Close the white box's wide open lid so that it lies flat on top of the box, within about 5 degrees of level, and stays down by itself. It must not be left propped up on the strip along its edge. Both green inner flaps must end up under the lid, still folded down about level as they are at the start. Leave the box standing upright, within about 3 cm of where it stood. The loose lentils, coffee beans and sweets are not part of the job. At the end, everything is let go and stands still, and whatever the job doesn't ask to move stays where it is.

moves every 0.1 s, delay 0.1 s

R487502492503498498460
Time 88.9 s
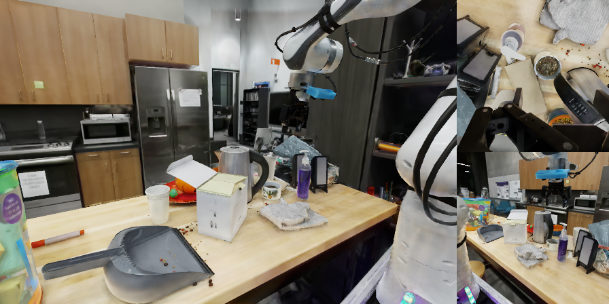C514 R564534451490599505423496437088e606440336

R474503484505497495460
R454505470510494491460
R440506459513493489460
R433506451516492488460
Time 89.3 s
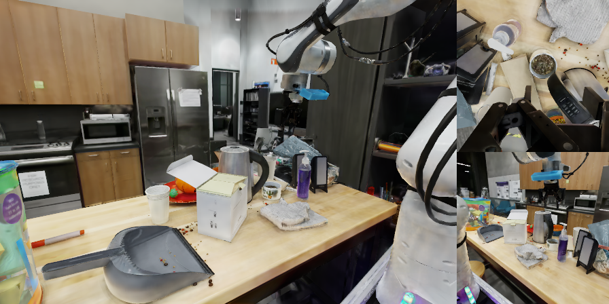C514 R553535447497599511427505432058e605440334

R433505448517492488460
R435505450518493487460
R437505452518493487461
R437505455517493488470
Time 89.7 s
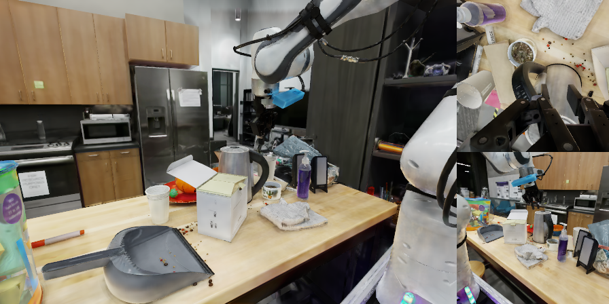C514 R530537431509596527436526428021e602440330

R435506457517492488479
R434508459516492487488
R433508460516493486500
R430506461515494486500
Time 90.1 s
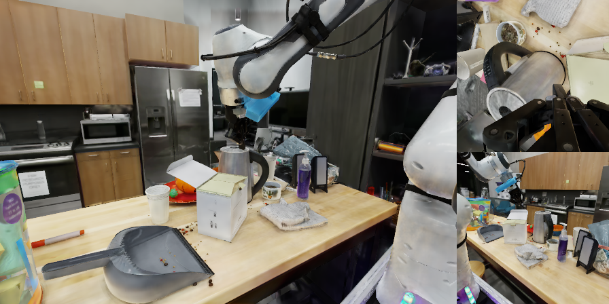C514 R510540416516588544448546428000e595441330

R428505462515494486500
R425505463515494486500
R424506464515494486500
R428507467513496487500
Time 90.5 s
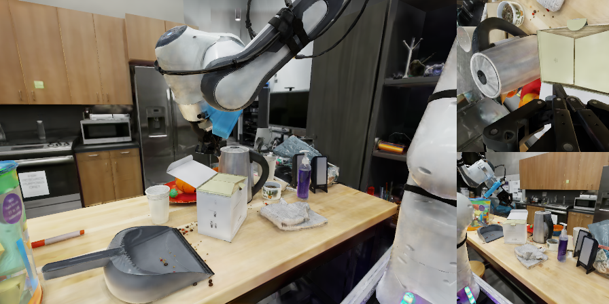C514 R487541401523575561464565433000e580443339

R433508471512497488500
R446508479509498490500
R456507485508499492500
R470504492505501495500
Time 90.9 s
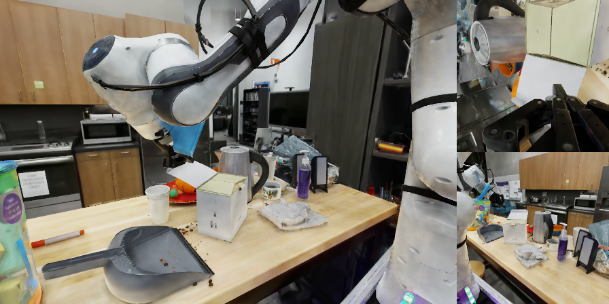C514 R473543394526568569474574438000e567448346

R480500497504502497500
R488497500503502498500
R494495501503502499500
R497495501503502499500
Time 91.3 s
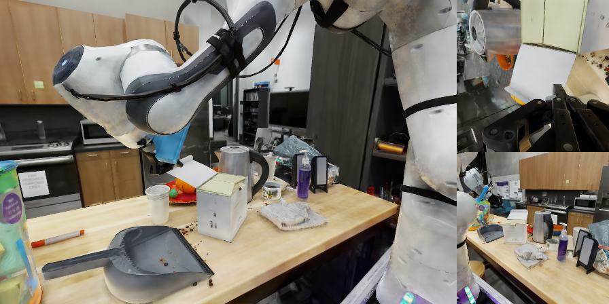C514 R468545393528566570475575439000e560451349

R499495501502502499500
R500495501
R500496501
R500497501
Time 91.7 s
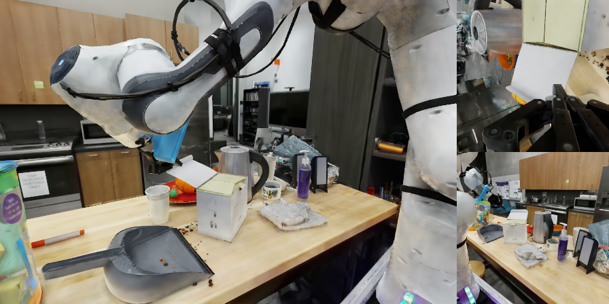C514 R468544393529565570475576440000e559452350

hold
hold
hold
hold
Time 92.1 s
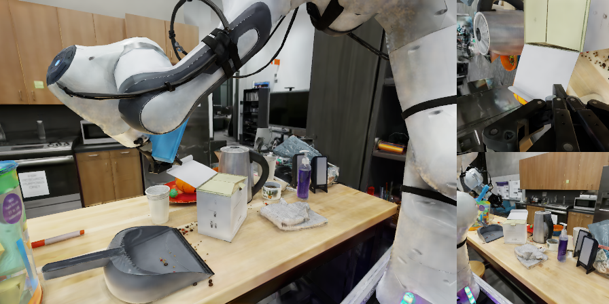C514 R468544393530564570475576441000e558452350

hold
hold
R488509500
R477518501
R470530504
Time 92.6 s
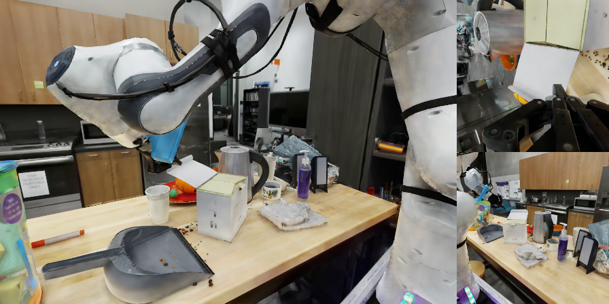C514 R466544393529564571475577441000e556454351

R469540507
R475537508
R483539513
R490540517
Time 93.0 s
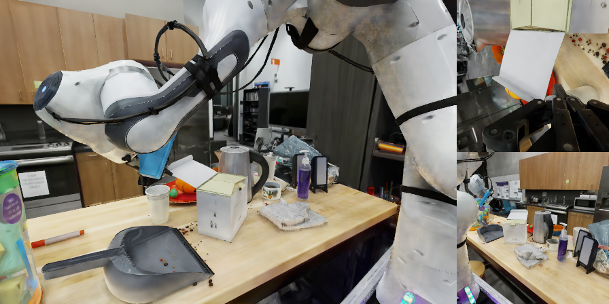C514 R459555395529564571475577441000e549460354

R494530514
R497527517
R499524520
R500513520499498502500
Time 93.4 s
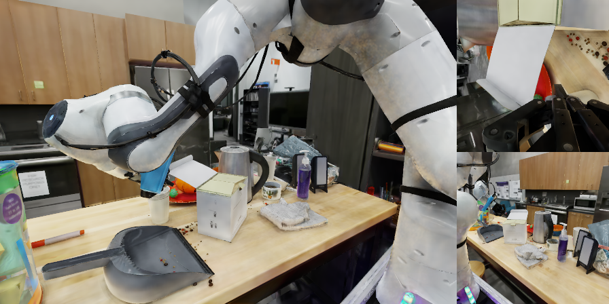C514 R460563400532563571476578442000e545465357

R502504519499498502500
R503490514499498502500
R503479509498497502500
R507467503498497502500
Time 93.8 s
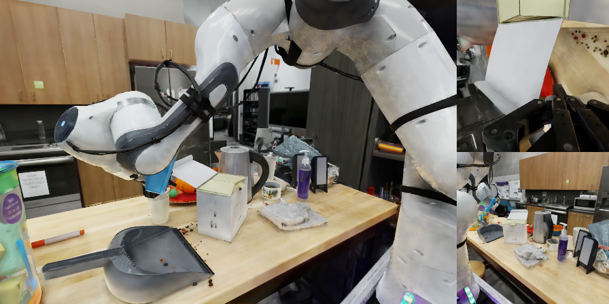C514 R460564404532563571474578443000e545464358

R512458498498496501500
R524456492497497500500
R535456488497497499500
R546462485494497500500
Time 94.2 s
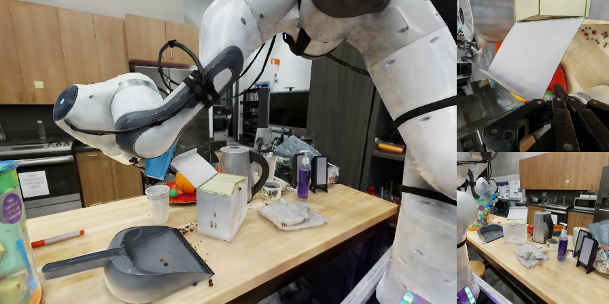C514 R461552403530563572473578443000e551459355

R553468484490497501500
R546479488490497501500
R550488492486497504500
R553496493482497506500
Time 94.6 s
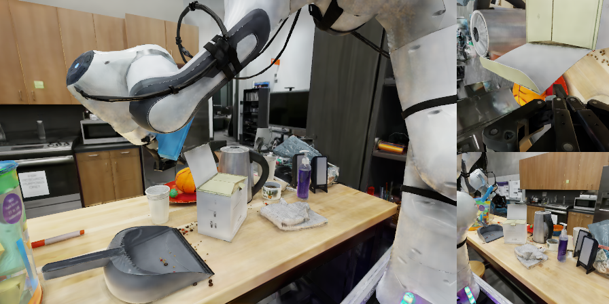C514 R473544399529570565471571436000e564450349

R545500495484497506500
R548500500483497507500
R549502501480497509500
R551508503476497510500
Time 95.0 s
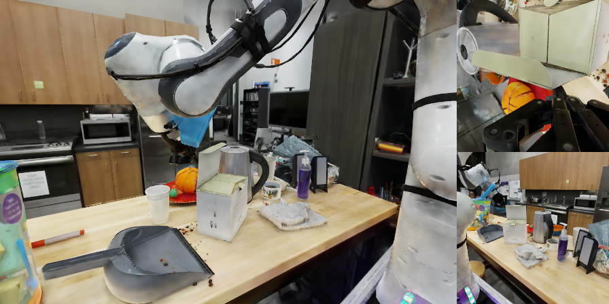C514 R482545398525581553468559426000e575444344

R553511507475497512500
R550514509475497513500
R547517508475498514500
R542520508476498514500
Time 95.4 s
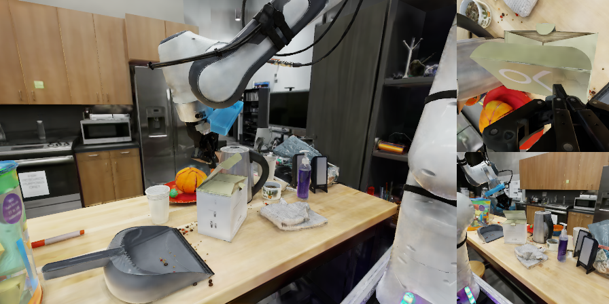C514 R495550400517594529464533413000e585441339

R537522509476498514500
R530522509479498514500
R524520509481499513500
R517516507488499510500
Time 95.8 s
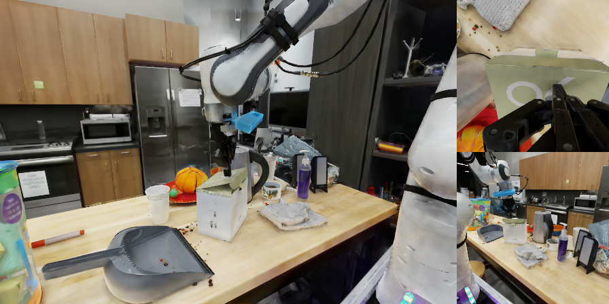C514 R505558402507600505461508408000e590441338

R511512505494499508500
R504510503498499506500
R501509502500499505500
R500509502500499505500
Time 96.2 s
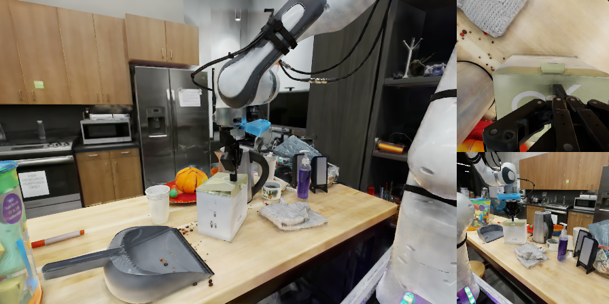C514 R508561402505600500462501408000e590441340

R500509503500499505500
R500506503500500505500
R499503503501500505500
R500490503501500505500
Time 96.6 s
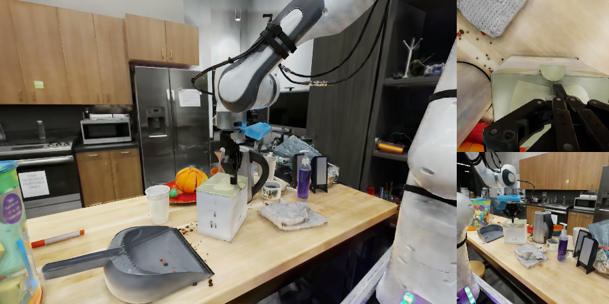C514 R508563402505600499462501408000e590441340

R501479503501500505500
R506461501501500505540
R511445499500500505540
R518439496500500504540
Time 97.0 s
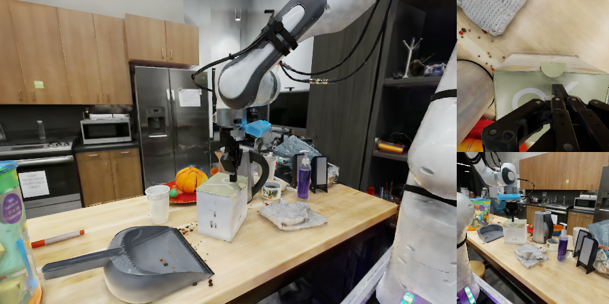C514 R508558402504600500462501408011e593441337

R522439494500500504540
R520453493500499504540
R516467493499499504540
R511482495499499503540
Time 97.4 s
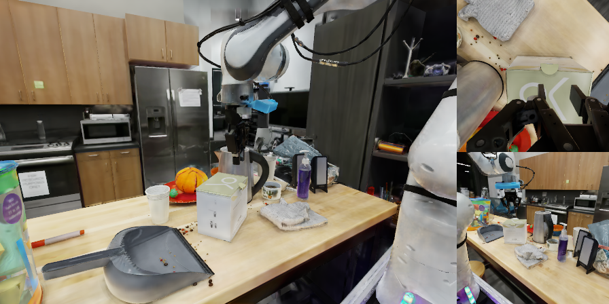C514 R512543401503600501462502408050e600440330

R508491497499499503540
R505496498498499503533
R505498499498499503524
R505498499499500503516
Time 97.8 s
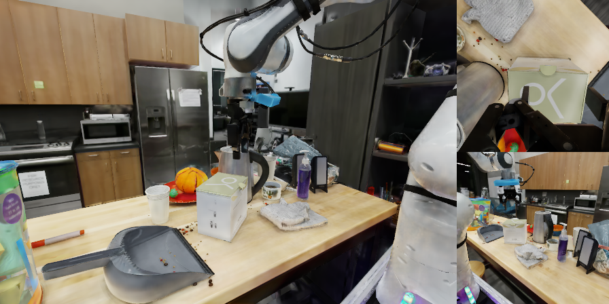C514 R513542401503600501462502408085e602440329

R504497499499500503507
R504497499499500503500
R503497499
R502498499
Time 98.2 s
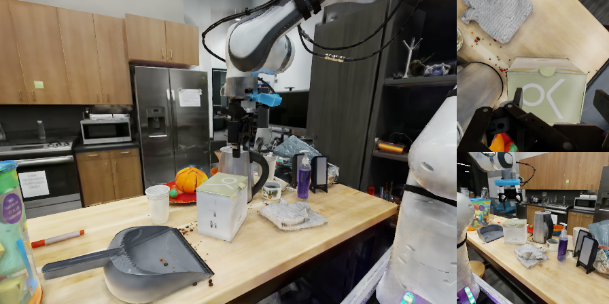C514 R514541400501600499462500408088e602440328

hold
hold
hold
R498501502
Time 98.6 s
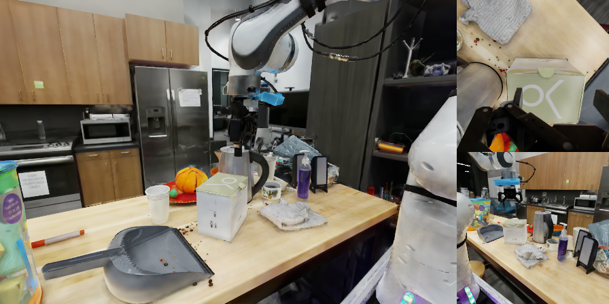C514 R514541400501600499462500408088e604441327

R498501502
R498501502
R498501502
R498501502
R498501501
R499501501
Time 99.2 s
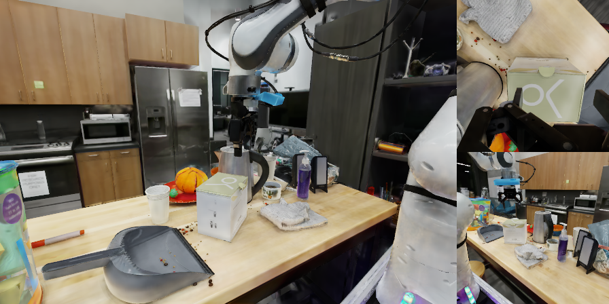C514 R514541400500600500462500408088e604441327

hold
hold
hold
hold
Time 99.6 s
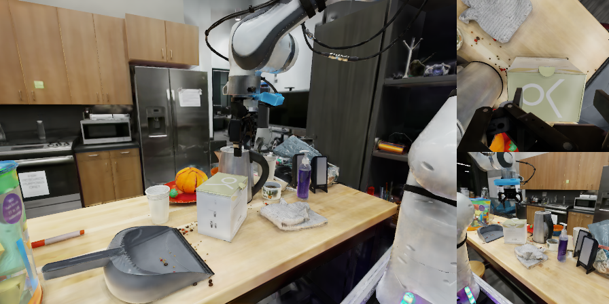C514 R514541400500600500462500408088e604441327

hold
hold
hold
hold
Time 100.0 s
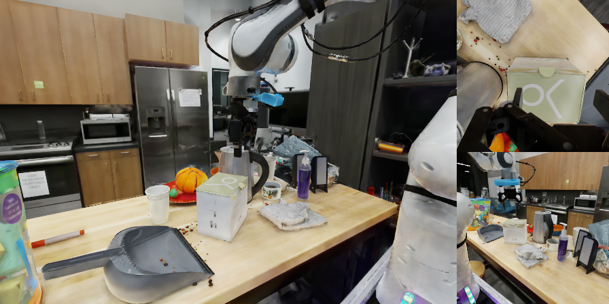C514 R514541400500600500462500408088e603441328

hold
hold
hold
hold
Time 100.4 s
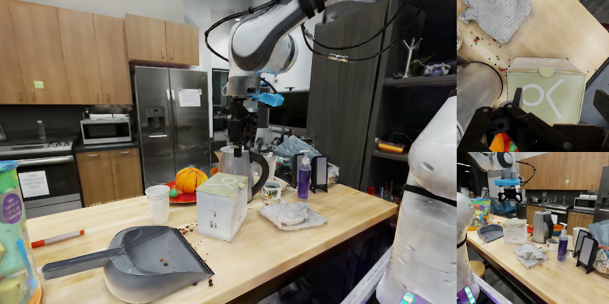C514 R514541400500600500462500408088e603441328

done
